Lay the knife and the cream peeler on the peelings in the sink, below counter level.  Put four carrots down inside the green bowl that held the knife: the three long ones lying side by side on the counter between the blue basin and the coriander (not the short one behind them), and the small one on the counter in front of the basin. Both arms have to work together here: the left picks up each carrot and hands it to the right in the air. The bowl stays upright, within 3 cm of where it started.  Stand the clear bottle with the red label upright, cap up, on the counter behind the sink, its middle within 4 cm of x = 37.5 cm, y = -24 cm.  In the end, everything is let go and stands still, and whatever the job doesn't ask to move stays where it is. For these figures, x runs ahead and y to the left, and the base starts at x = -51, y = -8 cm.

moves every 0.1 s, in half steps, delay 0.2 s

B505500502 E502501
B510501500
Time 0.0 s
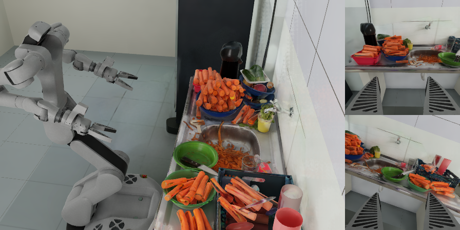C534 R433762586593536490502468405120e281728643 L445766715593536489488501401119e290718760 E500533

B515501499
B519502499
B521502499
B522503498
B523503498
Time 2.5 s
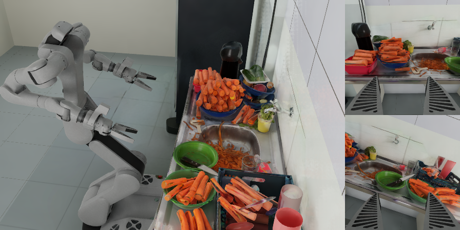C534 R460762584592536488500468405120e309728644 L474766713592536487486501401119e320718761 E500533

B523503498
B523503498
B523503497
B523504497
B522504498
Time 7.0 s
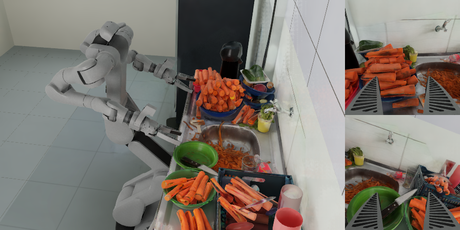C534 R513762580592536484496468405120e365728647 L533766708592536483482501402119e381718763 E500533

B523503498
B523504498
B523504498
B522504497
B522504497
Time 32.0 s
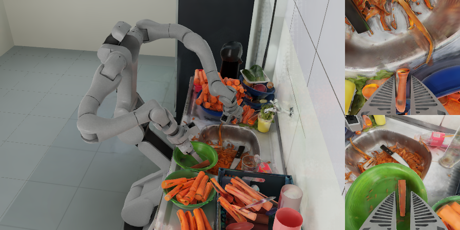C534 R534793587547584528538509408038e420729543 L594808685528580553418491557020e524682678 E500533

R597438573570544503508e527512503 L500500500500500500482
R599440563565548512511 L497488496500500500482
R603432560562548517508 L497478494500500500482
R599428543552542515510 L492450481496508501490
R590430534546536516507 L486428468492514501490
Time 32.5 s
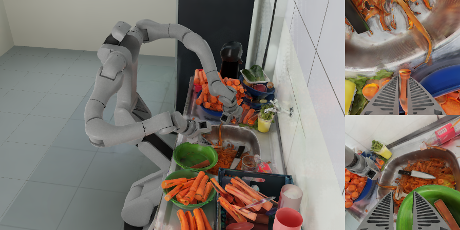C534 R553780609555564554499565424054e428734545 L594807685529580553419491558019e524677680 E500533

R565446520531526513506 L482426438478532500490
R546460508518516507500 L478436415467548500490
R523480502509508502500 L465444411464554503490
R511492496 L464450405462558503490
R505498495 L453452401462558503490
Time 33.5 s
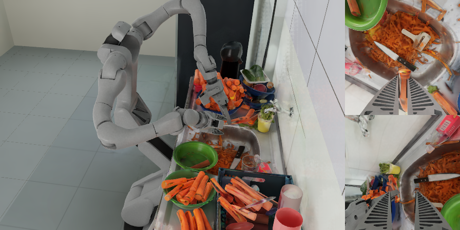C534 R566770615560556558479580444062e436738547 L573782639537589472490534594018e522642713 E500533

L463478452482524503490
L478486471490514502490
L494494487496506499490
hold
L505500503
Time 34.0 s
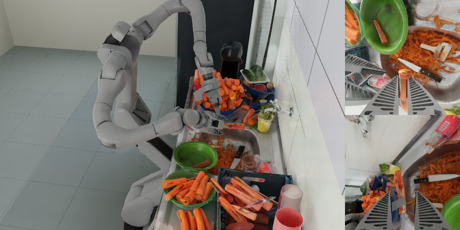C534 R566770615560556557479580444062e436738547 L564777626528583452508548588018e522642722 E500533

L507500503
L507500503
L504500501
L504500501
hold
hold
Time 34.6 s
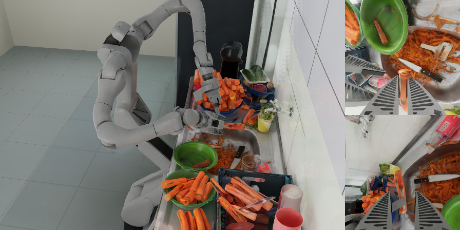C534 R566769615560556557479580444062e438739547 L564777627528583452508548588018e522642722 E500533

hold
R507508507505496503500
R514514512509490504500
R529520527517482505500
R542528541522478508500
R548520542515484503500
R548512540508490499500
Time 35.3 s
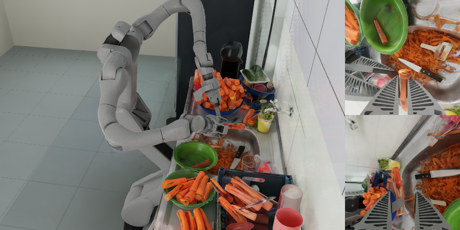C534 R569778620549553569478584451062e446741550 L564777627528583452508548588018e522642722 E500533

R529512535506496499500
R517506523
R504506511
R501504504
R500502500498498500460
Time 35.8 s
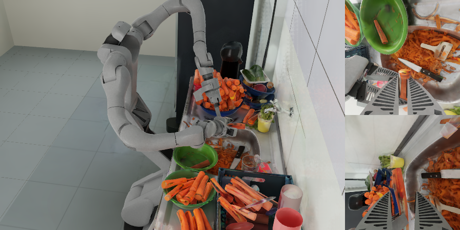C534 R576780627547549573481587454062e458745557 L565777627528583452508548588018e522642722 E500533

R500502500498498500460
R498500500500500500460
R496502501500500500460
R496500501500498500460 L498498500500500500520
L498496500500500500520
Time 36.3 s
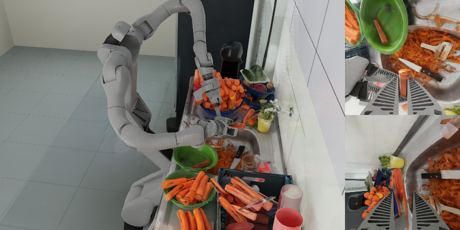C534 R577780627547550573480586454046e458745557 L565777627528583452508548588018e522642723 E500533

L495486507500500500518
L492478514
R488504490494498499490 L493460538504494501500
R478508480485496497490 L495444558507488503500
R455518454468490492490 L534474575513468506500
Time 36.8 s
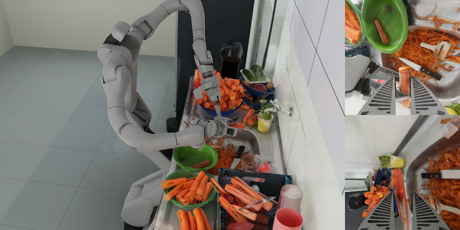C534 R576780627546550573481586452046e457743555 L564773631529584454507546588037e520640724 E500533

R435524433455484490490 L573512586520450507500
R413528425445480490490 L592534589523444504500e525524471
R404530420439478489490 L590544589523444504500e533538459
R394530424437474491490 L582554592523444504500
R387528427438470495490 L580552593523446504500
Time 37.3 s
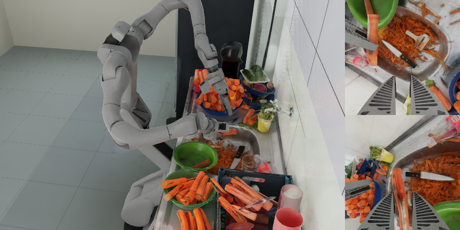C534 R560784611543572555498562421046e448735546 L580774653539591483468531590037e519639723 E500533

R390534435442470496490 L576550594525446503500
R396542442444472496490e450466483 L574550594525446502500
R413556461457478500490e459500499 L562546584522452500500e531574437
R430568483470484502490 L553544578521458502500e526578444
R462546491484492499490 L536534552513472502500
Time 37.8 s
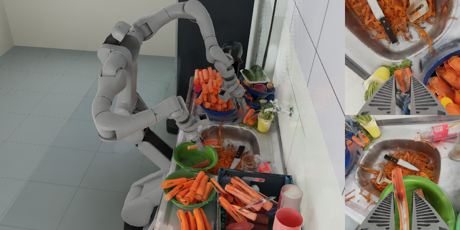C534 R536791596538589525521518404046e437724539 L600785678537591521428513569037e526651708 E500533

R475532498492496501490 L522524530508484501500
R490516500 L507514515504492501500
R498504500 L500506502
R504498497
hold
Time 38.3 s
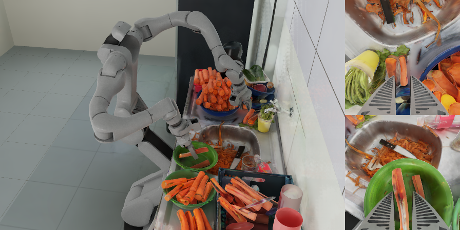C534 R530798595537591518525509404046e433726540 L606790685532589532419508558037e529662701 E500533

hold
R502508500 L501510504
R502516498501500504490 L503520507
R498528500499500508490 L511538514502498498500
R507524497499502508490 L516554521502496498500
R511512496 L517562523
R511506496500500502490 L519564523502498500500
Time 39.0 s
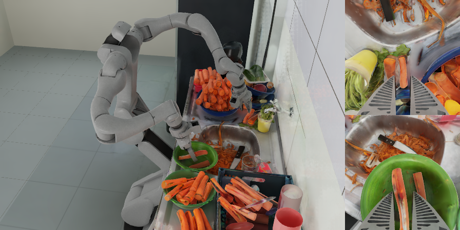C534 R529804595532593518524510404046e435727540 L608796688532589533418508557037e530666700 E500533

R502506498e511488494 L511548516
R503498495e506480491 L506532509
R507494493498502498514 L507522505
R504498497498502500510 L507522505
R500486498500500500509 L505520505
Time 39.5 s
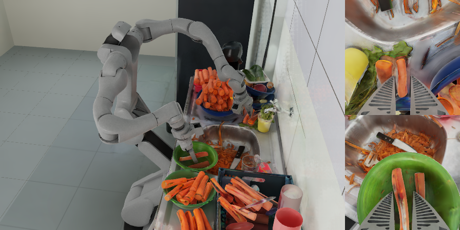C534 R530805594531593518524511403046e437726540 L611806692532588535417508555037e532675699 E500533

R500474498 L505516505
R495452497502502500500 L502510502
R497430496504504497500 L502504500
R526424509519514490500 L502502498500502500463
R548432530534522486500 L500500498500502500463
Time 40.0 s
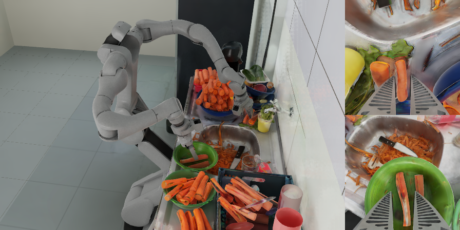C534 R531794595533592520523512403054e436724539 L612809693532588535417508555037e532678699 E500533

R557460544546530487500e468592538 L500500498500500500475
R566474557557534487500e472630558 L500500498500500500475
R580456567563536486500 L500490498500500500475
R583446564565538488500 L497478496
R575446555559534491500 L487450484498506498490
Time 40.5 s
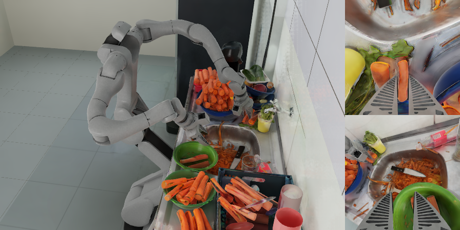C534 R549778606554573542504548412054e430733545 L612808693532588535418508556026e532675699 E500533

R562454549554530494500 L478426471496510499490
R543468533538522497496 L461422442489524498490
R524480522524514500500 L445428421485538495490e485410574
R509492515512506500500 L430440409480548493490e483422585
R501500508 L426448410479550494490
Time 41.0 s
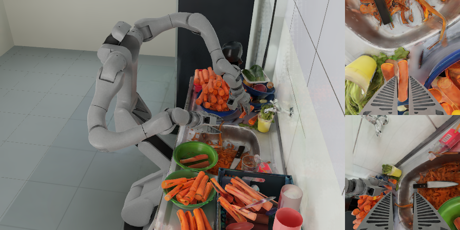C534 R563767615569550552491578438050e427748556 L604794681539589523429513570026e530661707 E500533

R499504504 L424452406479552496490
R499504504 L423456402481554497490
R499504504 L424460398481554497490
R498504502 L424464398479552496490e485482550
L422466399479552498490e490492547
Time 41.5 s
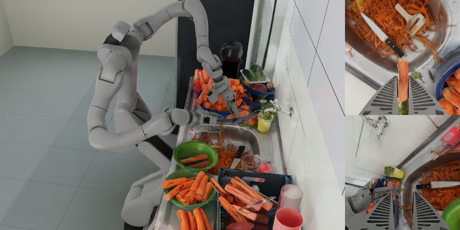C534 R563767616570549553490579440050e426749557 L585784656545588486469530590026e525648722 E500533

L420472399480552500490
L430476409484546499490
L436480420486540499490
L455486443490528500490
L471492467494518501490
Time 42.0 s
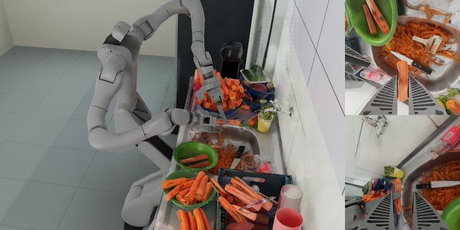C534 R563767616569549553490579440050e426749557 L567777631534582454510546588026e523646729 E500533

L491494483498508498490e503508507
L499496494e503508507
hold
hold
hold
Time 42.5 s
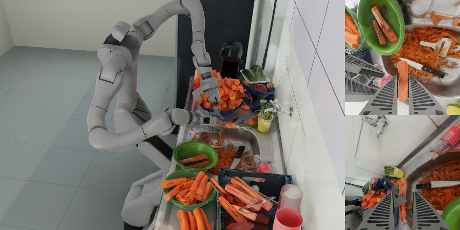C534 R563767616569549553490579440050e428749557 L564776627530581450517547586026e523647730 E500533

R509506504504496501500
R518512509509492504500
R538518517515484503500
R555522524519480503500
R557518524513486502500
R556510526506494499500
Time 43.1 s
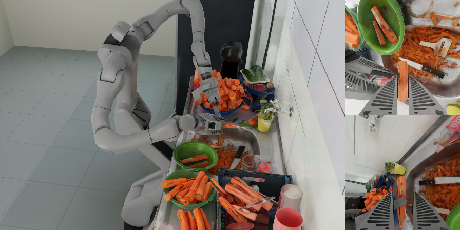C534 R568775621561546565491585448050e435750557 L564776627530581450517547587026e523647730 E500533

R539502523
R523498516
R512496508
R505496503
R502496500500500498460
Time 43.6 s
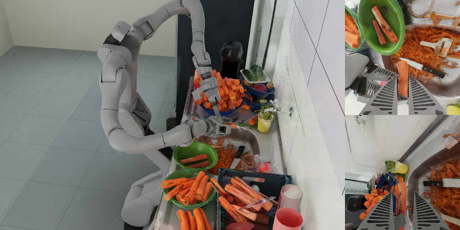C534 R576777626559544567492587450050e446752560 L564776627530581450517547586026e523647730 E500533

R502494500500500498460
R502496498500500498468
R500496498500500498468
R500496498500500498468 L500500500500500500520
R502496498 L500498502500500500520
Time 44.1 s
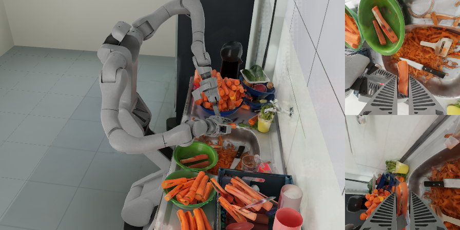C534 R576777626560543568493587451033e446752561 L564776627530581450517547586026e523647731 E500533

R502496498 L496488509500500500518
R502496500 L490480514
R491498494491494498490 L491464540503494504500
R479502486485490495490 L496450564503486506500
R458506469466482490490 L537478579508464509500
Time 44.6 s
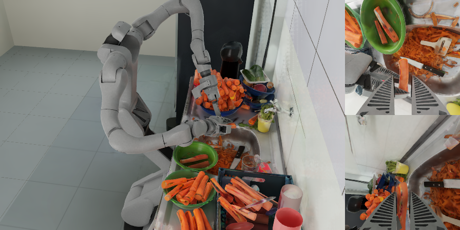C534 R575777626559544568494586449033e445750559 L563771631531581450515547587044e522645733 E500533

R435514459449472487490 L577516583510446512500
R420520452437468489490 L597538584512442510500e524530489
R413520449433466490490 L595548584514442510500e533540480
R415518449433466492490 L590556589512442512500
R416518453435470498490 L588556589512446510500
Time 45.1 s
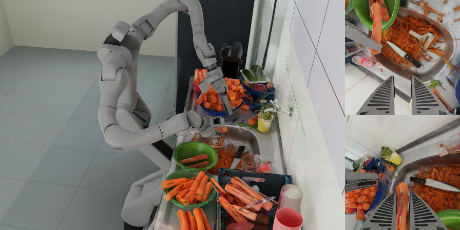C534 R559780616550566556517555419033e444740549 L581772651541587473474539588044e521646736 E500533

R419526456435474500490e510424455 L587552587512448508505
R421532458437474502490e516430465 L587550587512448508505
R442536464451480499490 L578548579509454506500
R466534472467484496490 L568544571509462506500
R475532488481490497490 L542532549507474505500
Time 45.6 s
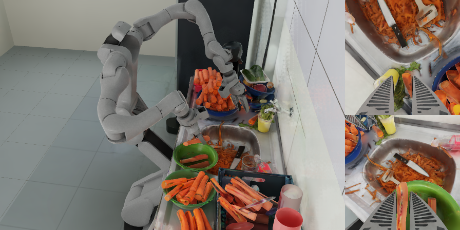C534 R539788606540588524538508408033e445726540 L604783673541591501434529570048e528655728 E500533

R483524495490496500490e495486493 L524522528505484503500e512530488
R490516500e497484493 L506514511500492502500e508520499
R505498495 L499512508
R504498497 L497506505
L494506503
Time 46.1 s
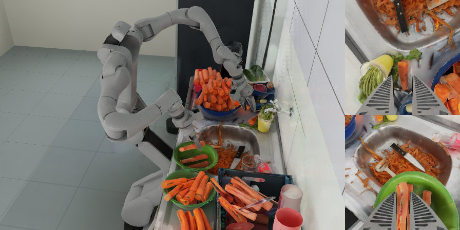C534 R535793604540590517542499409033e444724539 L611787680540591509425527561048e531661723 E500533

L494506503
L494506503
L496504501
L496504501
L498502500
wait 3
R502508500502502502490 L504510499
R504518497 L508518499
R503530495507506503490 L516536499499500496500
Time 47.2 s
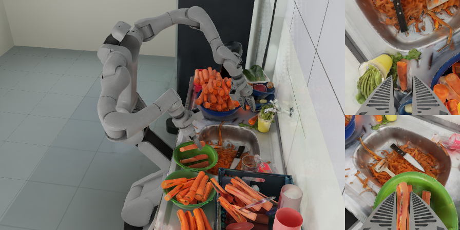C534 R536793604540590518542499409033e444724539 L611788680539592509425526561048e531662723 E500533

R502538498509508504490 L524552500499498494500
R501530496505506503490 L527560505499498494500
R500518498504504501490 L530560507
R500508500502502502514 L525552503
R499502496500502502510 L520544500
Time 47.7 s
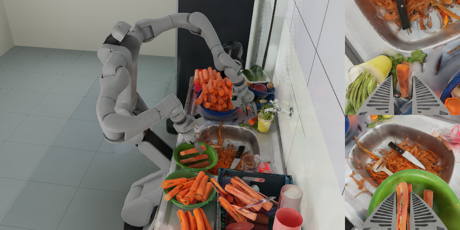C534 R536800604539590520538504408033e442726540 L616800681541591508425529559048e533670720 E500533

R495488497500500500509 L514528499
R493480495 L510516498
R493454497504502501500e498478490 L509506496
R495432497506502501500e500468488 L507500495
R519436513525510502500 L505496495500500498460
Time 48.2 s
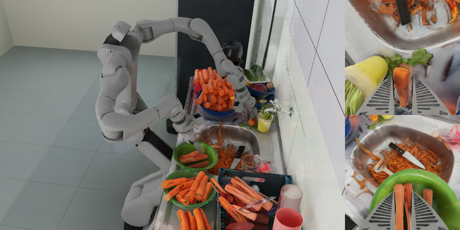C534 R536794604539589522537506407041e441724539 L618808682541591508425529559048e534676718 E500533

R544440530543518502500 L505494495500500498460
R566456537556528504507e498552523 L504494497500500498463
R574468539560532505507e505582536 L504494497500500498463
R569470544565536510508 L504484497500500498463
R576456535565540512505 L503474495
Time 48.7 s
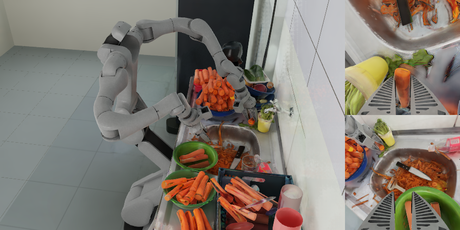C534 R548780611544577546521540411046e440726540 L618808681541591508425529559037e534675718 E500533

R572452515555542512505 L492448487500504498490
R563456509549540511500 L480426479498508498490
R543470502532528508500 L453430458495520497490e485450552
R526484497520518507500 L433444443493532497490e483458560
R512492498509508504500 L412460431491538498490
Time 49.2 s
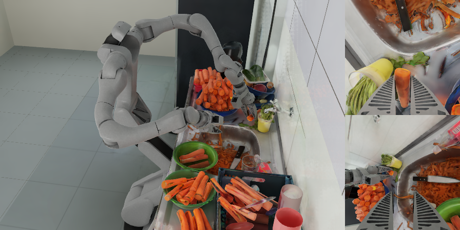C534 R564769616556557561491577436053e440736546 L613796676543590503430531565037e533668723 E500533

R506498497 L413466427491542496490
L412468421491544496490
L414464418491546494490
L415462414492548491490
L417462414494548491490
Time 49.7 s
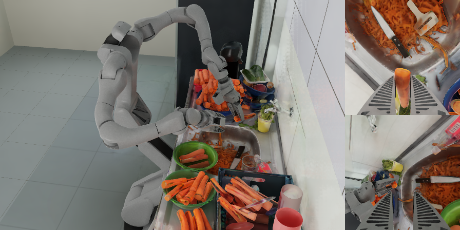C534 R566768616557556561488579440053e440737546 L590789657542588480460538583037e529660733 E500533

L420460411494548489490e493490516
L422460411494550487490e494494513
L426468420494544489490
L438468428494540489490
L458476449497528493490
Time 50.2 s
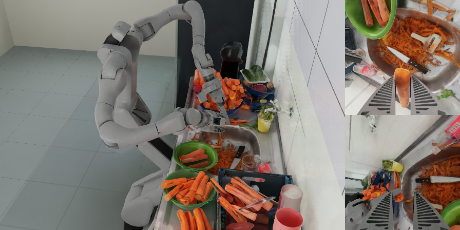C534 R566768616557555561487579440053e440737546 L570780635538583458501545590037e526656736 E500533

L474484468499518496490
L489490484499508496490
L499492492
L503494495
L504496497
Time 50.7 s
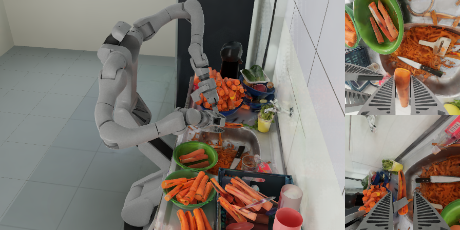C534 R565768616557556561487579440053e440737546 L564777628534581452515546588037e526654735 E500533

L504496497
L504496497
hold
hold
hold
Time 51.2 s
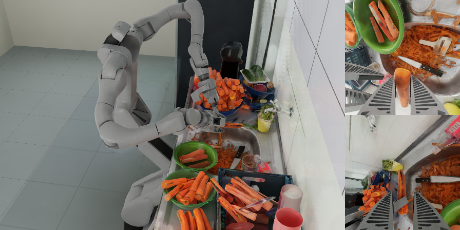C534 R565768616557556561487579440053e442738547 L564776627535581452516546588037e526654734 E500533

hold
R507506505504496501500
R516510509508492501500
R536514518514488501500
R550522529517486503500
R555514533512490500500
R550508538507496497500
R530506531
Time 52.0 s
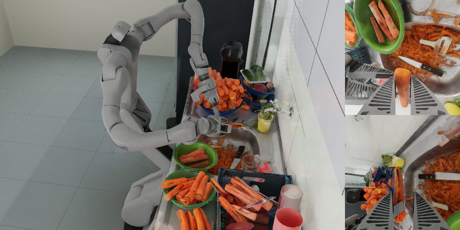C534 R572776622548551572489584447053e451742552 L564776627535581452516546588037e526654734 E500533

R518504521
R511502506
R508498499
R506498497500500500460
R505496495500500500460
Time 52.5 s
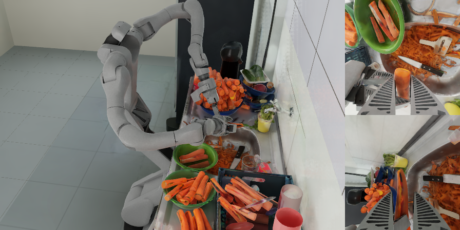C534 R576777627548549573491585449053e457745556 L564776627535581452516546588037e526654734 E500533

R502496498500500500467
R502498498500500500468
R502498498500500500468 L500500502500500500520
L500498502500500500520
L495490507500500500519
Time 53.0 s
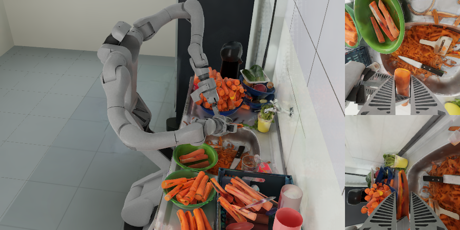C534 R576777627547549573491585449034e458744556 L564776627535580452516546588038e526654735 E500533

L492484514
R492502487493500497490 L483466530
R481504477485498497490 L473450542
R458512447468492494490 L465442563
R441516424455488490490 L462446580501500504500
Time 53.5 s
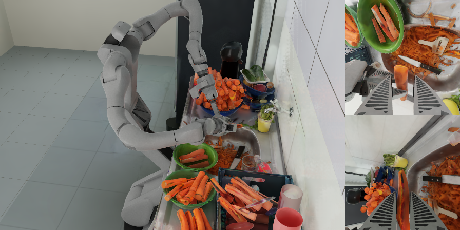C534 R574777625547552571492583445034e455742553 L561769632535580452516545588056e521651743 E500533

R420524411445484490490 L468454579
R410528409440480493490 L473462574e430524605
R402528408436478496490 L479474551e447530577
R402522408435476498490 L485484531498500502500
R399534419438476503490 L493492516
